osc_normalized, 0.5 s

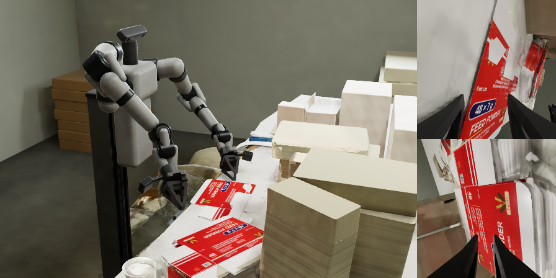R 398 -462 155, 58 -58 -57, -42 38 -82, 15. L 399 74 29, 53 -70 -47, 28 -38 88, 44. Camera 926 -1647 841, -33 88 -34, 94 35 0

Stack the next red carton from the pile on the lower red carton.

[0.002, -0.172, -0.056, -0.107, -0.005, 0.045, 0.64, -0.091, 0.108, 0.048, 0.000, -0.001, 0.001, 0.01]
